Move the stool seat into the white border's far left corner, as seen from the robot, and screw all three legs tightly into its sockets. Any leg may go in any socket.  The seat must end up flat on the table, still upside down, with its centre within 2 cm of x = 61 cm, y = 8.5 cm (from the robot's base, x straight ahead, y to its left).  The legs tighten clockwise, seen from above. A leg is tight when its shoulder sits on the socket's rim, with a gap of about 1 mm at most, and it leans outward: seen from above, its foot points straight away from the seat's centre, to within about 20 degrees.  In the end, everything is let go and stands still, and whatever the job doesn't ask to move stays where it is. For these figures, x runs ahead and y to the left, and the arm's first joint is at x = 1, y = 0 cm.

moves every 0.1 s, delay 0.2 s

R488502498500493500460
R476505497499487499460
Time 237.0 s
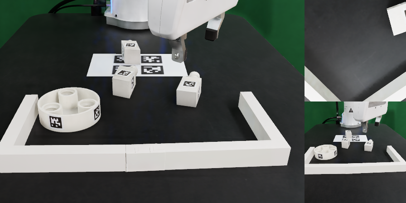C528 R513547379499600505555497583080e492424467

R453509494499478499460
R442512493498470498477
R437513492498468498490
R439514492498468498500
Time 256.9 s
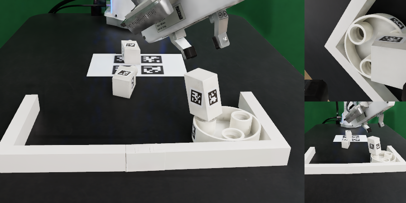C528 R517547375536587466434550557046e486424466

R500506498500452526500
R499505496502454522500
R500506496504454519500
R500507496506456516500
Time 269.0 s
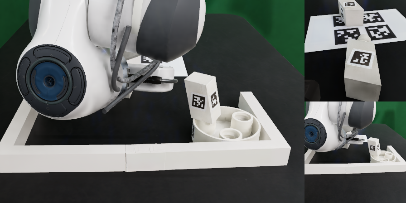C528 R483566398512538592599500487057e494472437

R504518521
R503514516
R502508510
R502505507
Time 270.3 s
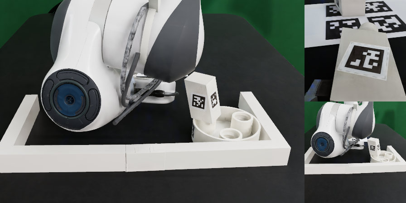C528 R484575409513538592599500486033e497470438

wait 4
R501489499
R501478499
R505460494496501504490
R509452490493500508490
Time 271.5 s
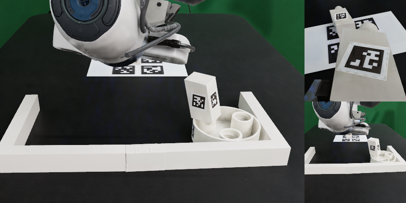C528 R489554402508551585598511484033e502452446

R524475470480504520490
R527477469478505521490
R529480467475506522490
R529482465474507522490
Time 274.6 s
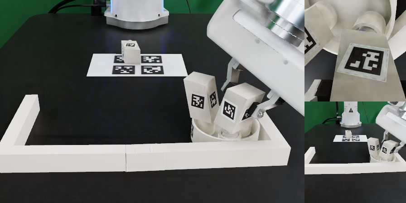C528 R526559359454589499556528422033e534452461

R501501500
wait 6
R500500500500500499515
R500500500500500499515
R500500500500500499513
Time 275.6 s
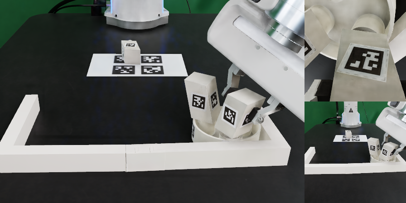C528 R527560359455589499556527422034e534453461

hold
hold
hold
hold
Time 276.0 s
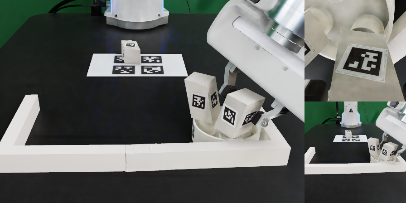C528 R527560359456590499556526421046e534453461

R501490498
R503480496
R503466496504491498500
R501461498508482495500
R498473502512470490500
R495486505515460488500
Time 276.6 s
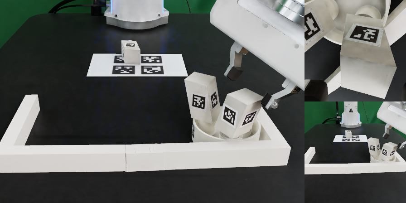C528 R528550357458591498564528428046e531448462

R495497505514456487500
R496496504512456486500
R497497504509456486500
R496500505508455485500
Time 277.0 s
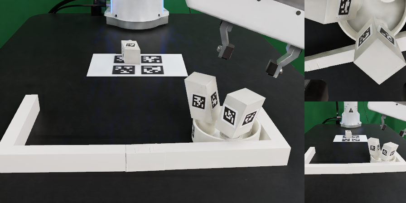C528 R527544359473596498593526475046e522439463

R497511505505458487500
R499518504503461487500
R499522502501478492500
R499521501500493496500
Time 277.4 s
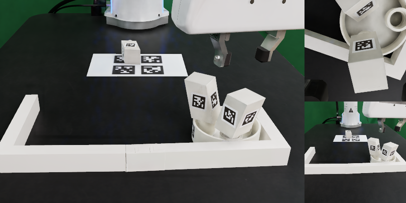C528 R526545361495600500588505547046e510434461

R502512499
R503504499
hold
hold
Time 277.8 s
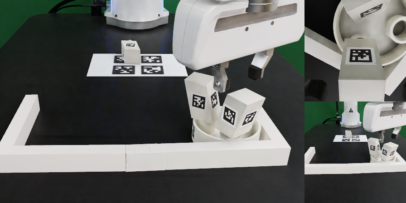C528 R526552361501600500581500559046e507436458

hold
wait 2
R500507499
R500513500
R500520499
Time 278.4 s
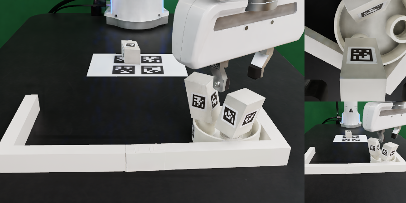C528 R526552361501600500581500558046e507436458

R501521499
R501515499
R500508499
R500502499500500500479
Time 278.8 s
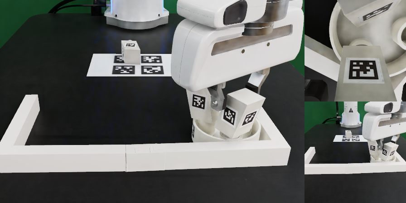C528 R526558361501600500581500558046e508439455

R501500499500500500479
R501500500500500500489
R501500500500500500492
R500500500500500500492
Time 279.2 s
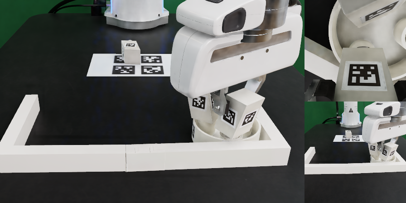C528 R526560361501600500581500558035e508441455

R500500500500500500492
R500500500500510500490
R500500500500520500490
R501500500500533501490
R501500500500544501490
R501500500500548501490
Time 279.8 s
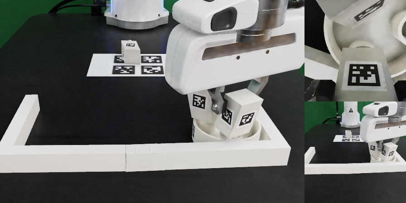C528 R525560361501600500592499539035e509441455

R501500500500548500490
R500500500500549500490
R500500500500549501490
R500501500500548501490
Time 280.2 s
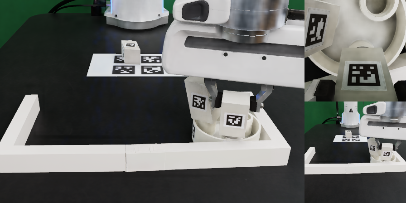C528 R526561361501600500595499468035e515442456

R501501500500548501490
R500500500500549501490
R500500500500548501490
R500500500500548500490
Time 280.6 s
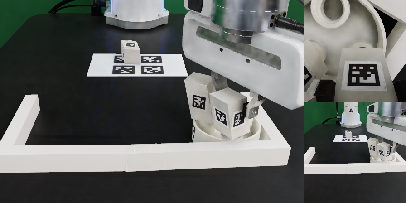C528 R526561361500600500548500412034e521443458

R499500500500549500490
R499500500500546501490
R500500500500543501490
R501500500500530501490
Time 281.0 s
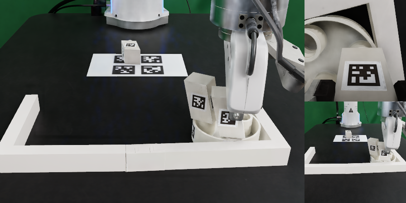C528 R526561361500600500477500403034e526446460

R499500500500519500490
R499500500500510500490
Re508505503
Re508505503
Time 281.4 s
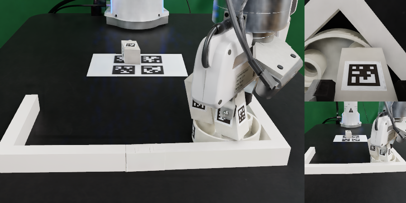C528 R526562361499600500440500420034e530448461

hold
hold
R499499500500500500514
R500499500500500500514
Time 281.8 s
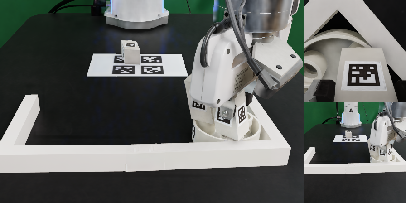C528 R526562361499600500439499420034e532449462

R500499500500500500510
hold
hold
hold
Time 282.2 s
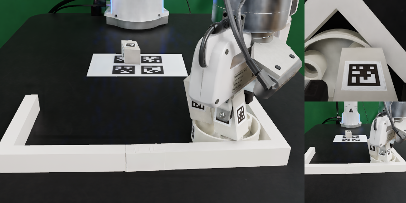C528 R526562361499600500439499421046e532449462

hold
R500488500
R500475500
R500475501501479500500
R499485502501458500500e494489504
R497499501500451500500e492495498
R498502500500450500500
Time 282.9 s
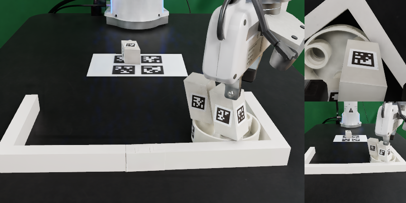C528 R527553361499600500458500409047e530444464

R500501500500449500500
R499500500500449499500
R498501500499450499500
R499501500499450500500
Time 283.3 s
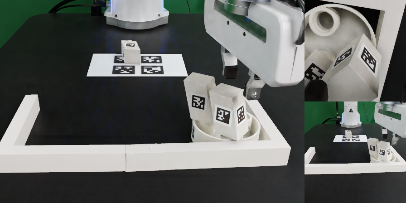C528 R526553361499600501534501406047e526442463

R499501500500450500500
R500500500500449500500
R499500499500450499500
R499500499500450499500
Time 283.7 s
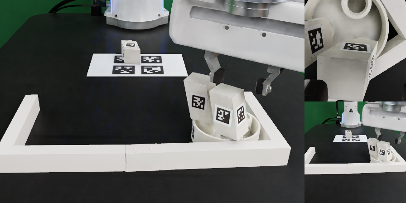C528 R526553362499600500590501456047e521439461

R500500500500450499500
R500500499499449500500
R500500500499449500500
R499501500500450499500e480497495
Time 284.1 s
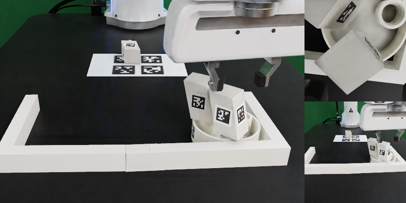C528 R526553361500600500595500531047e515438459

R499500500500450499500e479497494
R498500499500450499500
R501500499499450500500
R502501500500449500500
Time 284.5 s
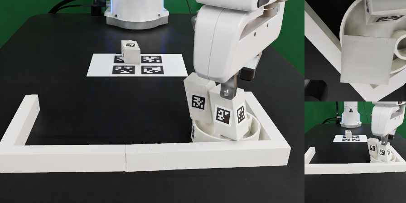C528 R526553361500600500546500589047e508437458

R500499499500449499500
R498499500500450499500
R499499499500450499500
R501500500500449500500
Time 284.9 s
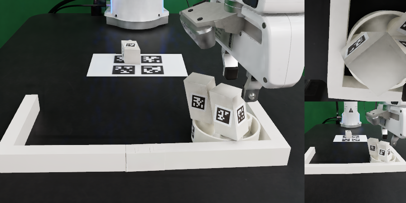C528 R526553361500600501471499596047e503437456

R501500500500449500500
R499500499500450499500
R499500499500450499500
R499500499500450499500
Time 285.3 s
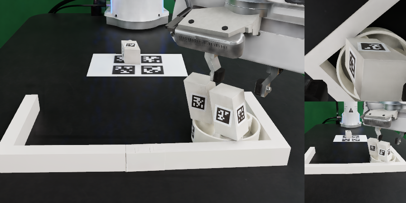C528 R526553361499600501417499556047e498436455

R501500500500450500500
R501500500500450499500
R500500499500451499500e480504496
R499500499500454499500
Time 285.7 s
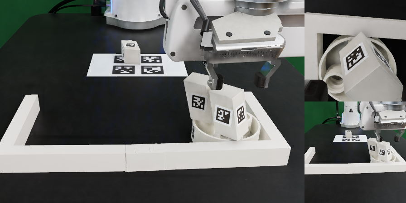C528 R526553362499600501401499483047e493437454

R499500499500466500500
R501500499500477500500
R503499499500489500500e488504497
R501499498e489504497
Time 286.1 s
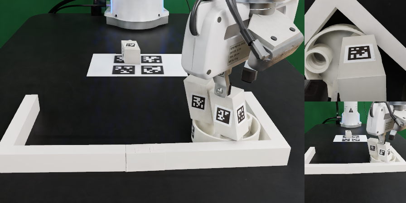C528 R525553362499600501432500427047e486438453

R498500498
hold
R503500499
R501499499
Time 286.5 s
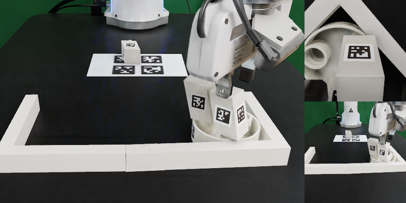C528 R525553362499600501439500420047e483439452

hold
hold
hold
R500507500
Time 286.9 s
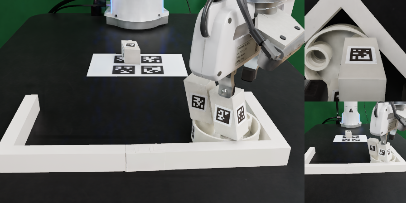C528 R526553361499600501439500420047e483440452

R500513500
R500519500
R500520499e490515491
R501514498e488513492
R500509498
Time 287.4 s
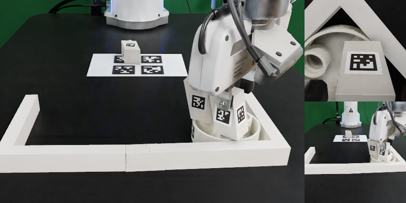C528 R526558362499600501440501420047e483442450

R499502499500501500479
R502499501500500500479
R500499500500500500488
R499499500500500500492
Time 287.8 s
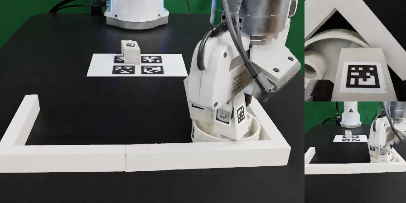C528 R526562361500600501439500421036e480446448

R499499500500500500492
R500499500500500500492
R500499500500511500490
R500499501500521500490
R501500501500535501490
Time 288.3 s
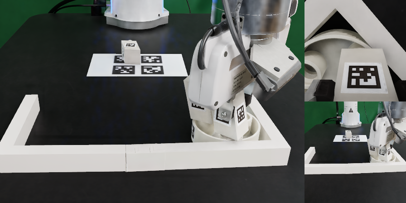C528 R526562361500600501436500423034e480445448

R501500501500547500490
R501501500499551500490
R501501500499550500490
R500501500500550501490
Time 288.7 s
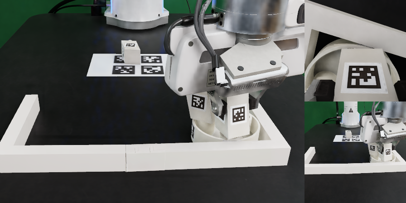C528 R526562361500600501405500470034e484444449

R501501500500550501490
R501500500500550500490
R501501500500551500490e511499502
R500501500500551500490
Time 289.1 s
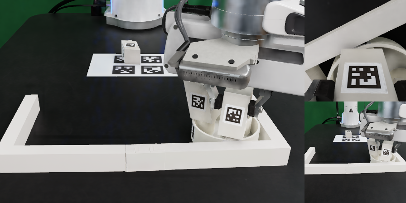C528 R526562361500600501407500536034e490442450

R500501500500550501490
R502501500500550501490
R502500500500550500490
R501500500500550500490
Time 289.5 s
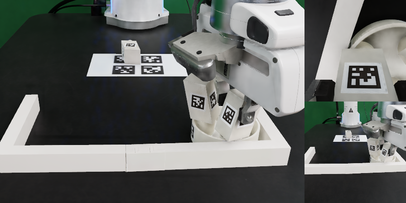C528 R526563361501600501468500595034e495442451

R500501500500551500490
R501501501500551501490
R501500500500550501490
R500500500500548501490
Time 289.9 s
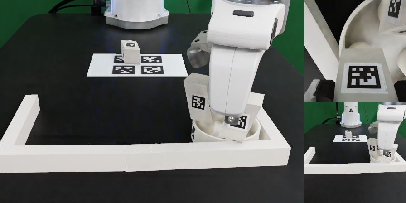C528 R526563361501600500543499590035e501441452

R500500500500545500490
R501500500500539500490
R501501500500534500490
R501501500500528501490
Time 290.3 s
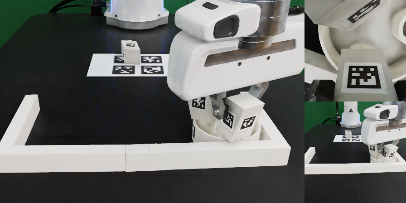C528 R526563361501600500591500541035e507441453

R501500500500523501490
R502500500500515500490
R502500500500510499490
R500500500500513499490
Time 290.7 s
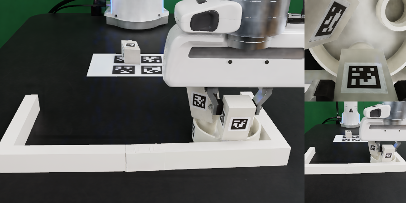C528 R526563361499600499600501505035e511442454

R497500500500516500490
R496500501500521500490
R494500502500525500490
R494500503500526500490
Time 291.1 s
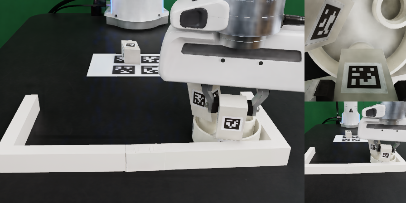C528 R524563361500600499598500481035e512442455

R494500503500527500490
R496500503500521500490
R498499502500514500490
R499499501500507500490
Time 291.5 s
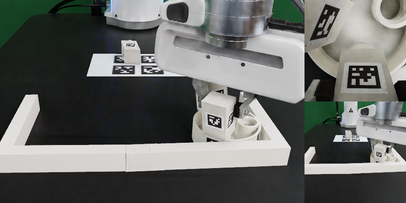C528 R521563362500600500584500446035e514441456

hold
hold
hold
R501500500500500500514
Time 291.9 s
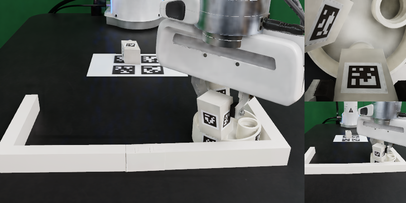C528 R521563363500600500579500438035e514441456

R501500500500500500514
R500500500500500500510
hold
hold
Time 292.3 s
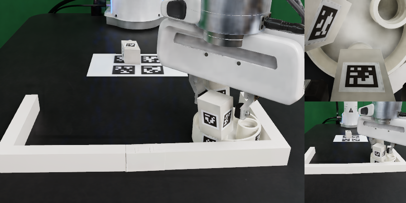C528 R521563363500600500579500438046e515441456

hold
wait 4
R500489500
R500478500
R494462514506496501510
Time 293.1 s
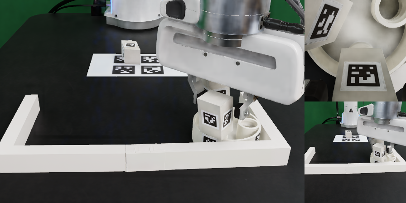C528 R521562363500600500579500438047e514440457

R488456529512491503510
R480469545519486503506
R476486552523484502500
R473503555525483501500
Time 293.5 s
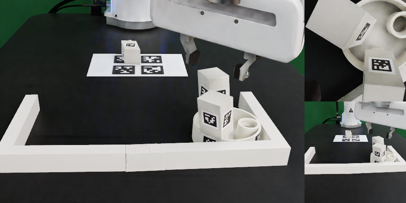C528 R519550368499600508583506444056e512433462

R474505553525483499500
R476505554525484497500
R476507553525485496500
R475511552526486495500
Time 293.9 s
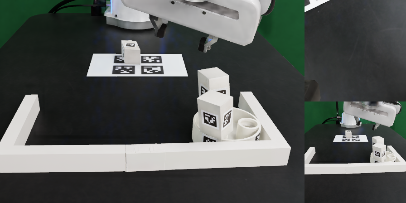C528 R507548394491588546594522475057e507429465

R476512552526486494500
R476514550525488492500
R476515551525489492500
R477519546524491492500
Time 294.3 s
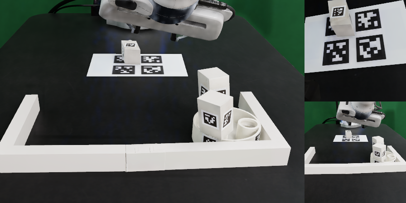C528 R497553417486566574598517504057e506432461

R480523541522492492500
R488521524513496495500
R493517510505498498500
R498506500
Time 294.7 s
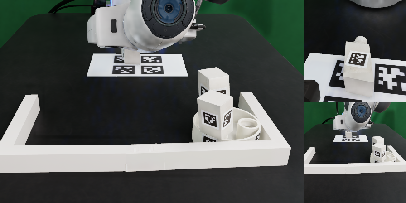C528 R489560434482542589598502519057e505439454

R500501500
hold
hold
hold
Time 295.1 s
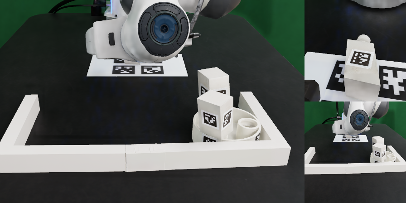C528 R488564437482538591598499520057e505443452

hold
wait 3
R498505505
R498511511
R496519520
